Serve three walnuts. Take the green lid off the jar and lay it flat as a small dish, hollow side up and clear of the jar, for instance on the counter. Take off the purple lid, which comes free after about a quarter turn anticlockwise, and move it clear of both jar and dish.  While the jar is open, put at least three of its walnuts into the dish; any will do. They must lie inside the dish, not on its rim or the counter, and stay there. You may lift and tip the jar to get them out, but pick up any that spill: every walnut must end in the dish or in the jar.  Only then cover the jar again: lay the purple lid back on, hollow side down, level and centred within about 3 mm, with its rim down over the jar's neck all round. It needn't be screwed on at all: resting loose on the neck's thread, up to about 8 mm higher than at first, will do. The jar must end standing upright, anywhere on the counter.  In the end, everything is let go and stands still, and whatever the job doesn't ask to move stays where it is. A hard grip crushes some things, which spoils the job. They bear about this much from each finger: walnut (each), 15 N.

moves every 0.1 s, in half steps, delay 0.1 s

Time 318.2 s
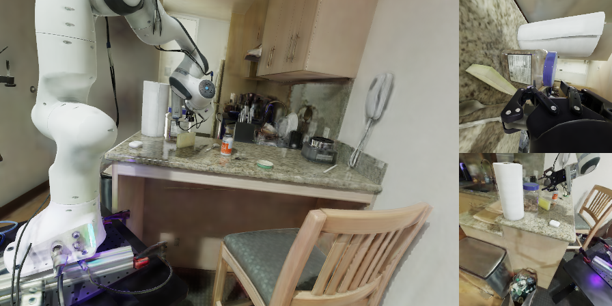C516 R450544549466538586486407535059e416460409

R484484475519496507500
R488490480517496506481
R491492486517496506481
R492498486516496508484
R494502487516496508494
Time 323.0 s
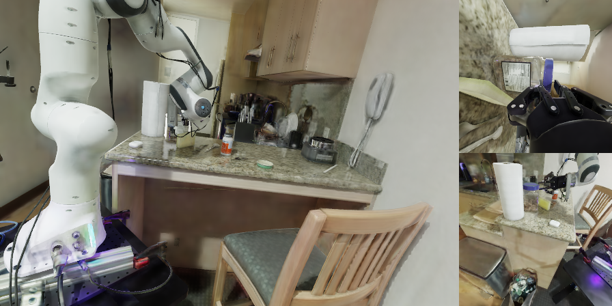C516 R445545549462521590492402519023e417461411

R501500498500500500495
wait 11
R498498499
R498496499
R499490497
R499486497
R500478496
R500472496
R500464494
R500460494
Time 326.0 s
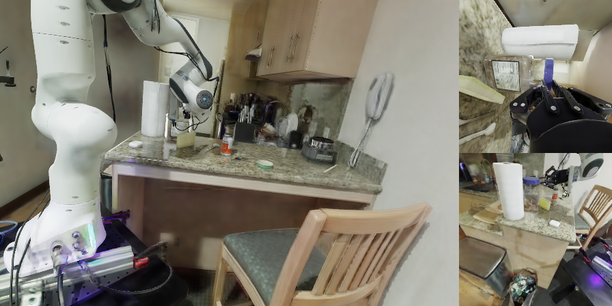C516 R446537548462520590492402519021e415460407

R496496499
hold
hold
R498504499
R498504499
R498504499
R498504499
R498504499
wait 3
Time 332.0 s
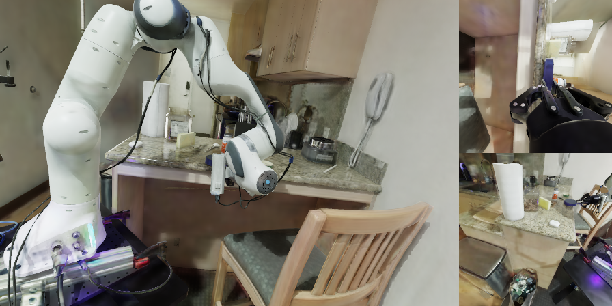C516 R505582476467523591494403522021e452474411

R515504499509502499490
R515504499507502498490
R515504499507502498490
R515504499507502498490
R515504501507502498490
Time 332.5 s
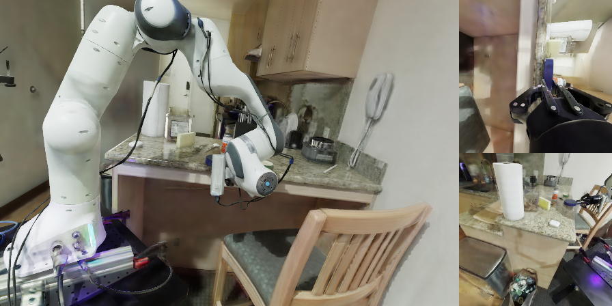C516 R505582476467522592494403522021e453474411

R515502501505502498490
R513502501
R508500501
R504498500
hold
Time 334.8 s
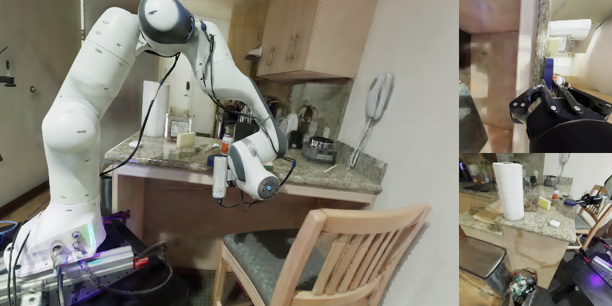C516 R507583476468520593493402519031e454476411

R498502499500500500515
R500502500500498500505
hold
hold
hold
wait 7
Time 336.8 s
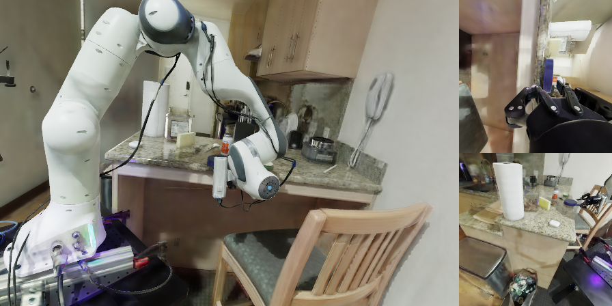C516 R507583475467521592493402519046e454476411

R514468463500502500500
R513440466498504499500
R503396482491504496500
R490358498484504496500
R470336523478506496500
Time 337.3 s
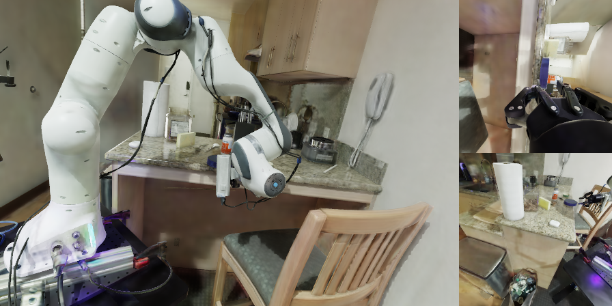C516 R509575471466523591491403521046e449472408

R451332543472508494500
R426346564472510494500
R410364577473510492500
R407398574477510493500
R412426567480510497500
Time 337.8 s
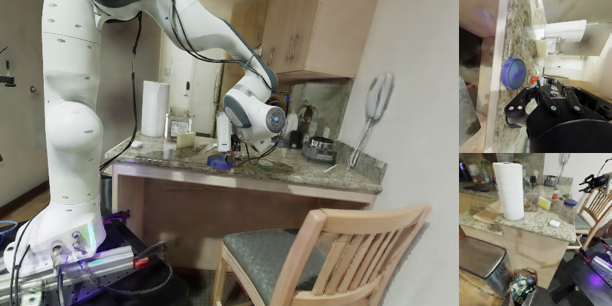C516 R501548485468539586485408536046e426461398

R422448558482510497500
R443470536485510499500
R447476537485510499500
R447478542484510498500
R441474552484508498500
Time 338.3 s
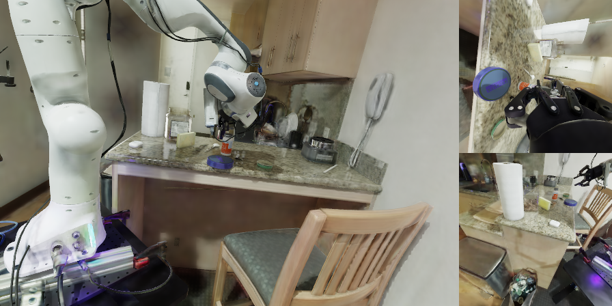C516 R491540495470547583483412543046e414459391

R449478544485508499500
R446480546485508499500
R447482548485510499500
R442484555484510496500
R450486545486508497500
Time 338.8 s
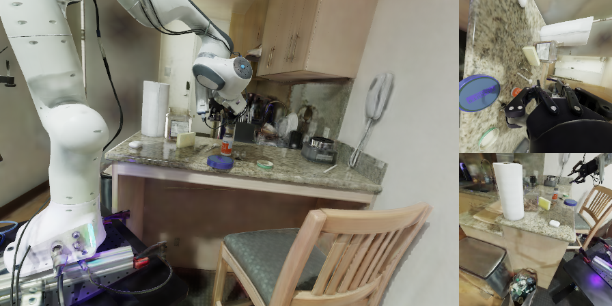C516 R480536508472555579481416551046e408458390

R450486547486508497500
R453486550486510497500
R449486560484510496500
R459488551486508497500
R458488554486508497500
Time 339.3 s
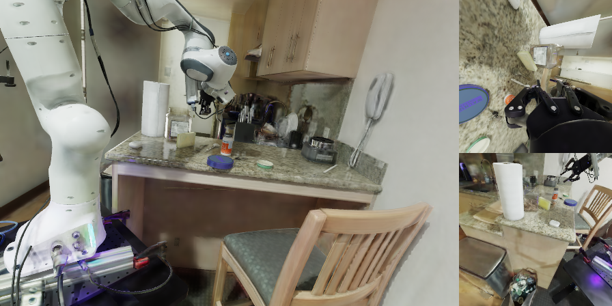C516 R470534517474561574479421558046e405458391

R459490557486510497500
R455494566486510497500
R462496558488508498500
R462500565487508499500
R463502567485510499500
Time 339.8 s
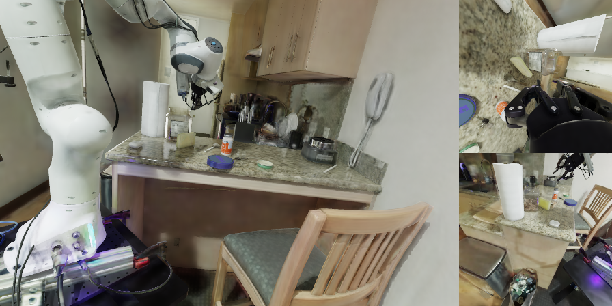C516 R459532529476568569476427564046e404458393

R458504576485510499500
R466504566488508498500
R467504564490508498500
R473504558490508498500
R477504555490510498500
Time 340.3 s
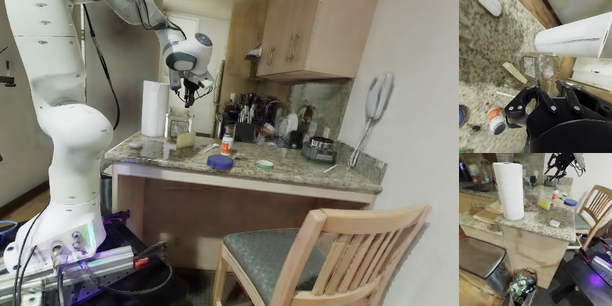C516 R450533539478574563475433570046e406459399

R478502552492508499500
R486502542496508500500
R491502535496508500500
R495502530497508501500
R494502526497508501500
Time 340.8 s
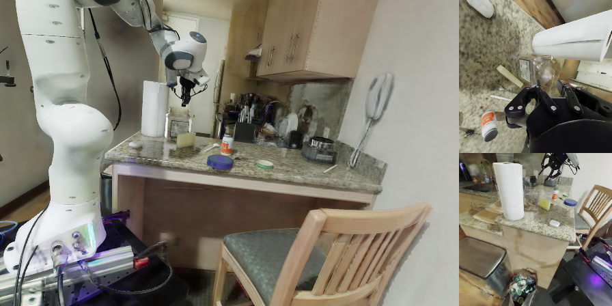C516 R446533546480578560474437573046e407459403

R494502526497508501500
R495502524497508501500
R493502525498508499500
R493500523498508499500
R497500518500508500500
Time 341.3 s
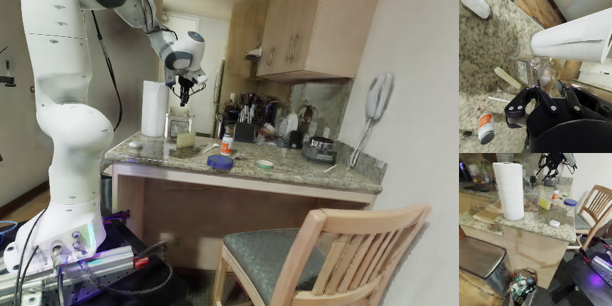C516 R444534549480579558474438574046e408459405

R501500513499508502500
R505500510501508503500
R506500507499508502500
R506500507501506503500
R506500507501506503500
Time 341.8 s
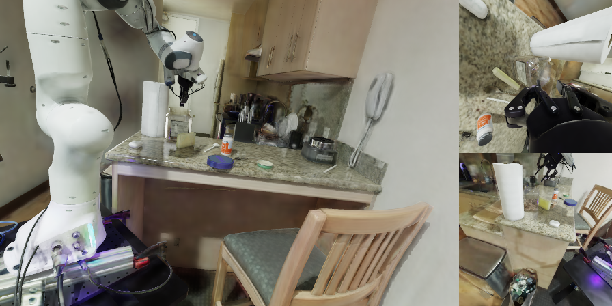C516 R443534550481579558475439575046e409459406

R504500506
R502500505
hold
hold
hold
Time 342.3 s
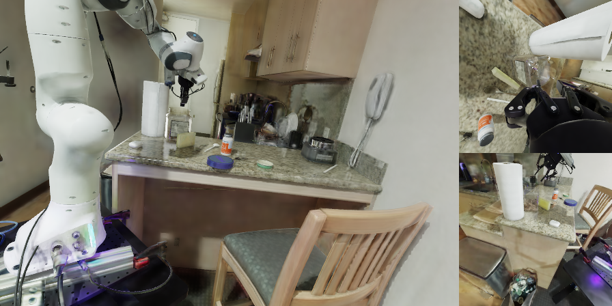C516 R444534551482579559477438575046e410460407

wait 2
R496498511485500494500
R493498525471500491500
R484496547458500488500
R479496565453500488500
R481502578450500489500
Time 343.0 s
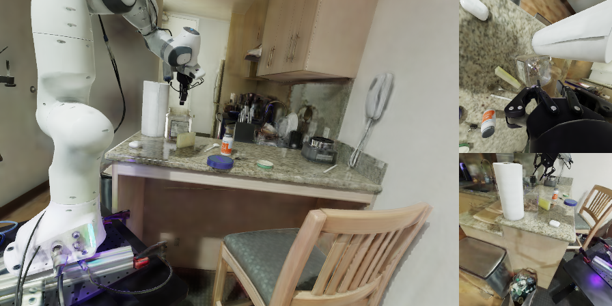C516 R441533555488588546473453584046e413462413

R487508585449500489500
R490520586449500489500
R495528586447502488500
R501544575449502489500
R506550562452502490500
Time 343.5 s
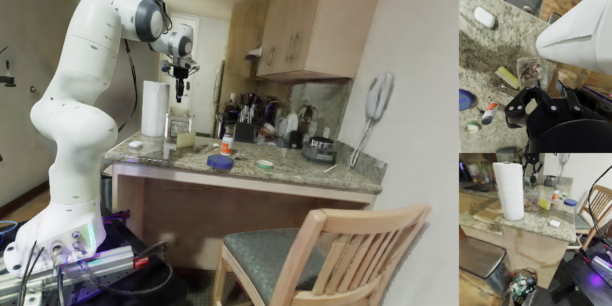C516 R435536567496599516469483594046e421473435

R514546548462504492500
R517538532476504495500
R519530518486504497500
R520522503493502497500
R520514493493502497500
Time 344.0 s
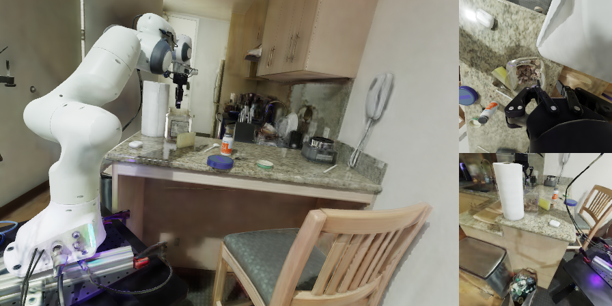C516 R435546575499600503470497595046e424488454

R518510488493502497500
R516506487495500496500
R515508484495500496500
R513510484495500496500
R513512484495500496500
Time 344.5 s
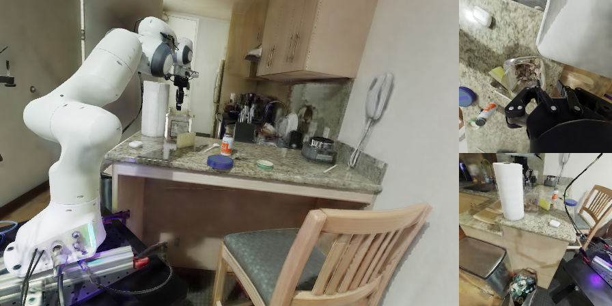C516 R435547575498600502470498596046e424490455

R515514484495500496500
R515510484
R514508486
R514504486
R514502486
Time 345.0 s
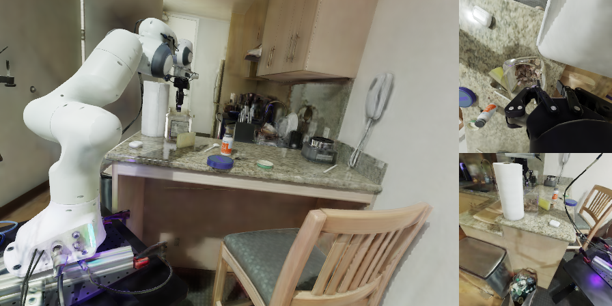C516 R435549575498600501470498596046e424490455

R514502486
R514502486
R511500487
R509498488
R504496489
R501494492
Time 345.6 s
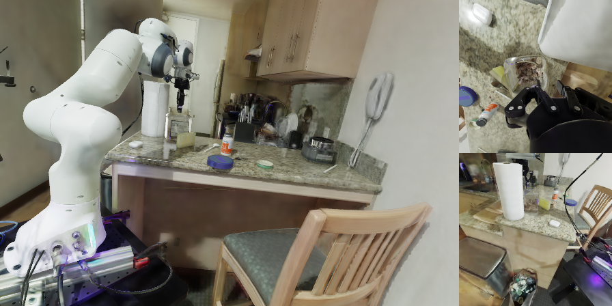C516 R437550574500600500471500596046e424490455

R500494494
R500496496
hold
hold
hold
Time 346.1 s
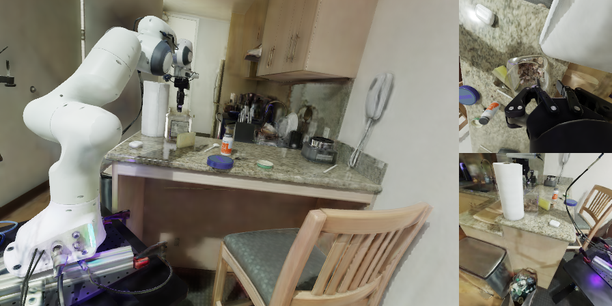C516 R437549573500600500471500596046e424489454

hold
hold
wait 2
R499500502500500500460
R499500502500500500460
R499500502500500500460
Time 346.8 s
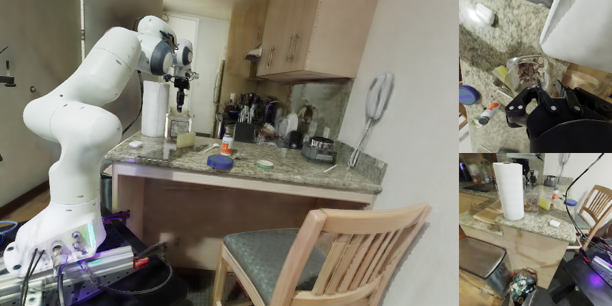C516 R437549573500600500471500596033e424489454

R499500502500500500468
R499500502500500500478
R499500502500500500488
R499502502500500500494
hold
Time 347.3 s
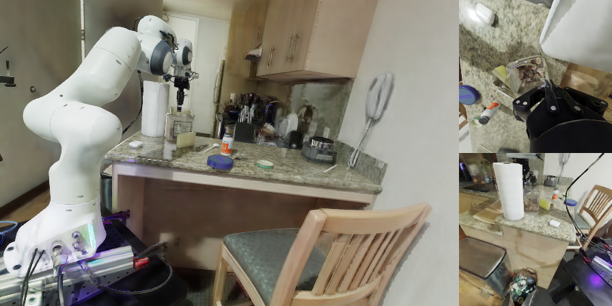C516 R437549573500600500470500596005e424489454

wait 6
R502490501502500501496
R504476500506500502496
R508450497509500504496
R511424494515500506496
R517390485524500509496
R521364474532500512496
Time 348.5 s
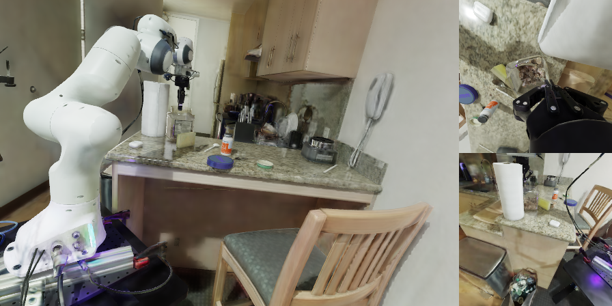C516 R438545575500600504470496595005e424487452

R531350454541502516496
R537346437545502517496
R556364416545502517496
R572384403544502515496
R575416405536500512496
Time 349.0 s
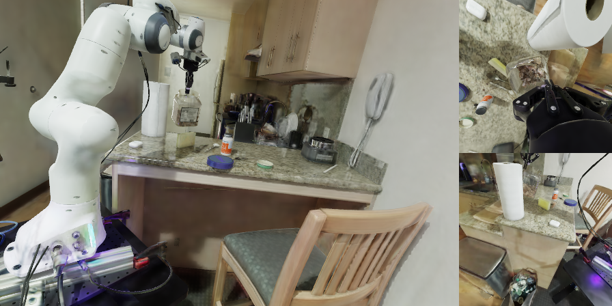C516 R447521572490595530473469591005e425474437

R572440412531500510496
R566454425527500508496
R561462436525500507496
R564464441525500507496
R565464443523500507496
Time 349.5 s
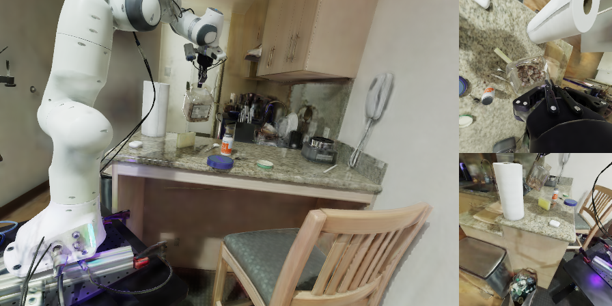C516 R465512558484587546475451584005e423465420

R568464447523500507496
R569466449521500506496
R569468454519500505496
R570470456519500505496
R570472458519500507496
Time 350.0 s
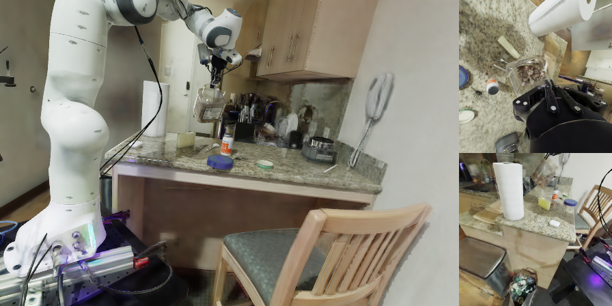C516 R482510550482582555477442578005e424463415

R569472460517498506496
R568474462517498506496
R569476466516496508496
R569476471516496508496
R573478472518496509496
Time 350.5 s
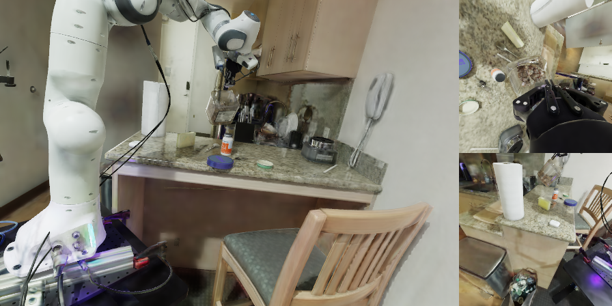C516 R498510541481577561480436574005e428464414

R576474476518494509496
R576472480520494510496
R578474481522494511496
R579478483524494511496
R579480483524494511496
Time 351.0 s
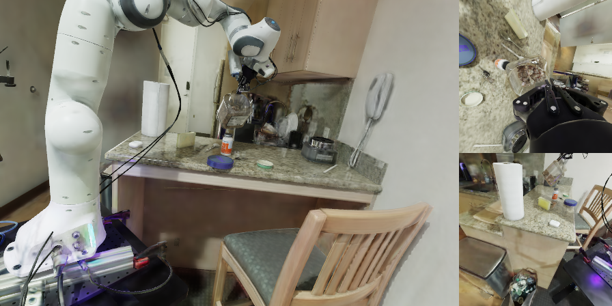C516 R515512534479571567482430569005e435466414

R577490485524494511496
R574496486524494509496
R573500488526494510496
R569508488526492510496
R567512487528492511496
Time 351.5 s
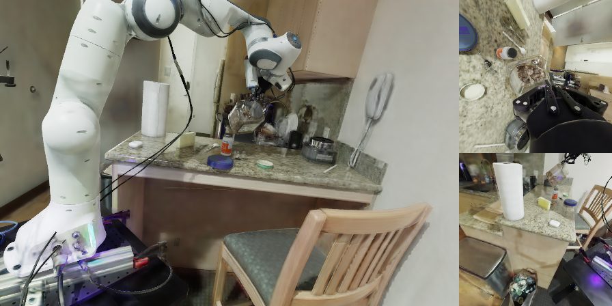C516 R529517528476564573485423562005e443470415

R565516487530494512496
R559522486534494513496
R551528485537494514496
R544530485539492515496
R536534484541492516496
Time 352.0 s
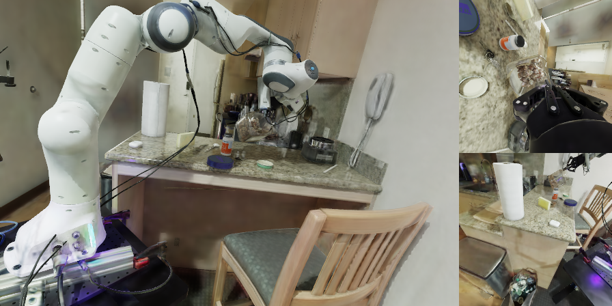C516 R542531522471549582490413549005e455478415

R530536484543492517496
R522524487542494514496
R517518485547494516496
R513508484551496518496
R508492486546496515496
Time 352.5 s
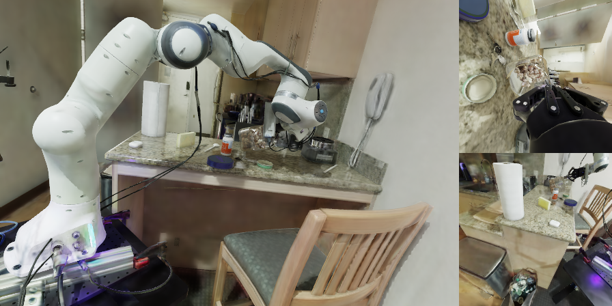C516 R547544517467532589497406533005e464485414

R508484484547498518496
R506474483546498515496
R506466485546498515496
R504462489538498513496
R504458491536498512496
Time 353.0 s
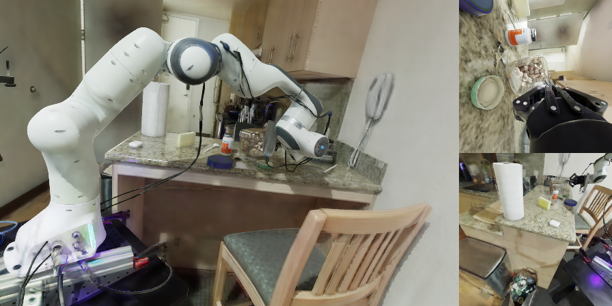C516 R549551513465511593505401514005e472493411

R503452493532496510496
R505450491533496509496
R508450490533498509496
R511452489535498509496
R511452489533498509496
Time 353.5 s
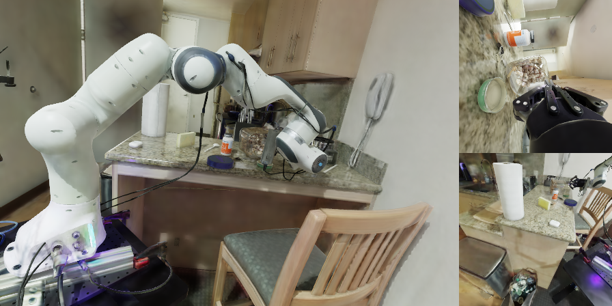C516 R550554510465498594511401502005e475497409

R509450493528498506496
R510446497524498505496
R508442501520498503496
R506438502518498503496
R506440502518498503496
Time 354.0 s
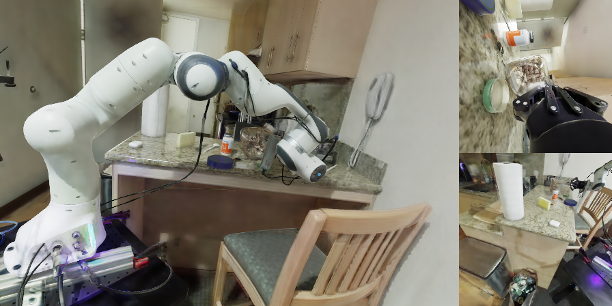C516 R550555509465493593513401498005e477500408

R504442501516498502496
R504452500514498503496
R503470497508498501496
R503486499
hold
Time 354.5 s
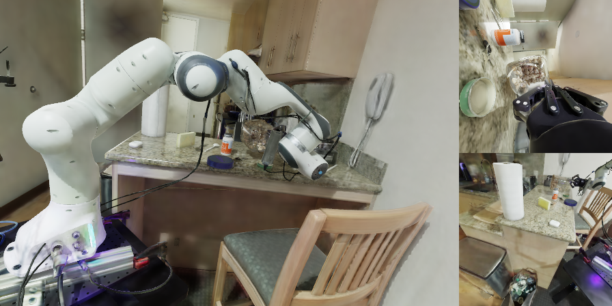C516 R551547509464486592513401490005e477500407

R499504502
R499504504
hold
hold
hold
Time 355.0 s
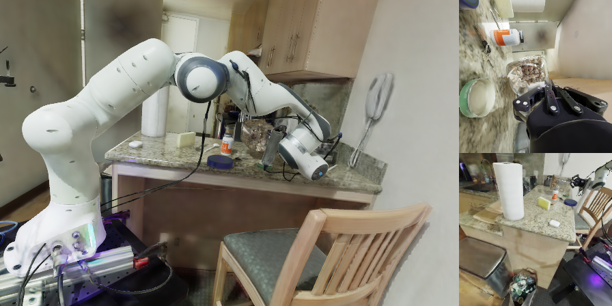C516 R551547509464486592514401490005e478501407

hold
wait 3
R501508498507500503496
R501514496514500508496
R503516493517500506496
R506518490519500507496
